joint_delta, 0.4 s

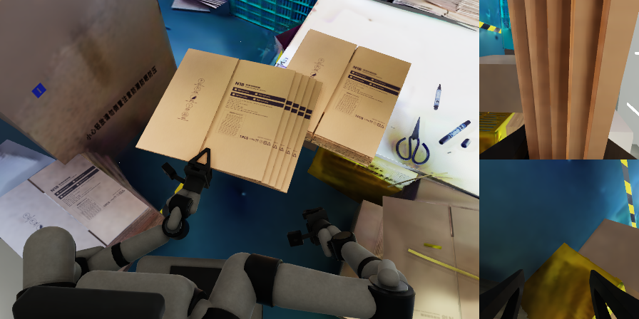R joints 30 107 -10 -115 -24 -7 5, 313 -381 342, 52 25 -82, 74 35 58, 57. L joints 2 26 -59 -120 91 -45 6, 444 -45 544, 96 -26 -2, 2 0 100, 28. Camera 3 -196 1415, 44 5 -90, 6 -100 -3

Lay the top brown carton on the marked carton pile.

R501500498500502499500501 L528617511417535465452472
